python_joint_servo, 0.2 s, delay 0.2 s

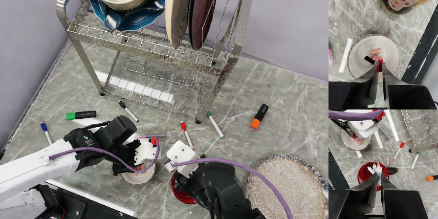R joints 44 72 59 -33 -11 -22, 227 -55 181, 36 62 -70, 92 -37 15, 11. L joints -33 84 46 -32 31 24, 190 96 58, -2 -61 -80, -88 -36 30, 11. Camera 169 -9 760, 32 11 -94, 33 -94 0
right.servo_j([0.763, 1.258, 1.036, -0.582, -0.188, -0.381])
right.gripper.move(0.011)
left.servo_j([-0.581, 1.459, 0.805, -0.561, 0.545, 0.416])
left.gripper.move(0.011)

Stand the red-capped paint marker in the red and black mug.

right.servo_j([0.680, 1.252, 0.828, -0.336, -0.461, -0.360])
right.gripper.move(0.000)
left.servo_j([-0.599, 1.509, 0.789, -0.454, 0.518, 0.412])
left.gripper.move(0.000)
